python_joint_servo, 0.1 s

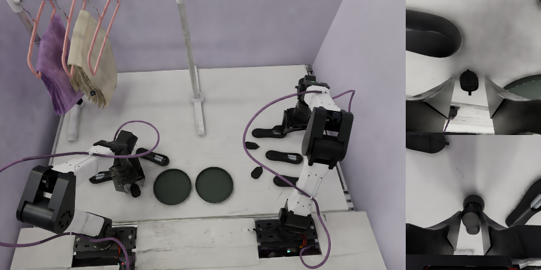R joints -14 118 88 -58 4 79, 386 -379 45, 4 -8 -100, -100 5 -4, 33. L joints -19 84 41 -44 -2 -41, 183 226 15, 6 1 -100, 37 -93 1, 56. Camera -166 -26 967, 50 -1 -86, -5 -100 -1
right.servo_j([-0.250, 2.053, 1.537, -1.006, 0.074, 1.373])
right.gripper.move(0.033)
left.servo_j([-0.327, 1.472, 0.709, -0.761, -0.035, -0.711])
left.gripper.move(0.056)

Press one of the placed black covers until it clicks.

right.servo_j([-0.248, 2.060, 1.505, -0.983, 0.076, 1.359])
right.gripper.move(0.022)
left.servo_j([-0.327, 1.472, 0.708, -0.760, -0.035, -0.714])
